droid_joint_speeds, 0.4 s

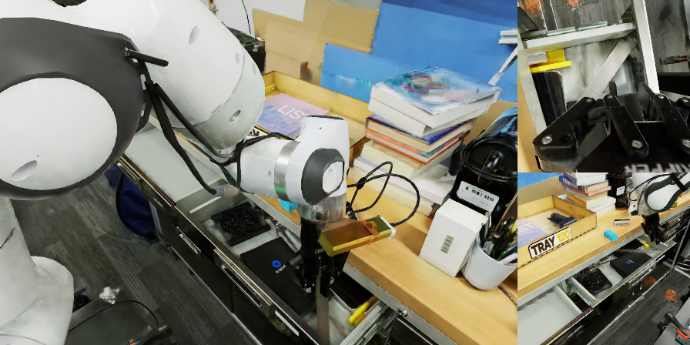R joints -32 6 29 -133 -24 125 -65, 451 -82 -39, -22 -27 -94, -96 22 16, 29. Camera 85 -325 573, 53 60 -60, 75 -66 0

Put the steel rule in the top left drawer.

[0.00, 0.17, -0.11, 0.05, 0.01, 0.08, 0.76, 0.46]
